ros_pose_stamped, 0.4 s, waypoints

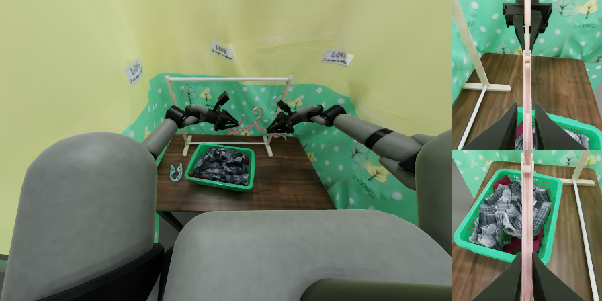R 548 -156 291, -6 85 -52, 100 7 0, 10. L 539 8 339, 6 -93 -35, -100 -6 -1, 17. Base. Camera 63 58 661, 69 -1 -72, -1 -100 0
right_pose: {position: {x: 0.5484, y: -0.1559, z: 0.2908}, orientation: {x: -0.594, y: -0.639, z: -0.334, w: 0.357}}
right_gripper: {position: 0.0099}
left_pose: {position: {x: 0.5389, y: 0.0079, z: 0.3395}, orientation: {x: 0.597, y: -0.566, z: 0.415, w: 0.388}}
left_gripper: {position: 0.0166}
base: {forward: 0.0000, left: 0.0000, turn_left: 0.000}

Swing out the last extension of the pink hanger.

right_pose: {position: {x: 0.5484, y: -0.1559, z: 0.2908}, orientation: {x: -0.595, y: -0.639, z: -0.333, w: 0.357}}
right_gripper: {position: 0.0000}
left_pose: {position: {x: 0.5387, y: -0.0108, z: 0.3506}, orientation: {x: 0.595, y: -0.566, z: 0.415, w: 0.391}}
left_gripper: {position: 0.0181}
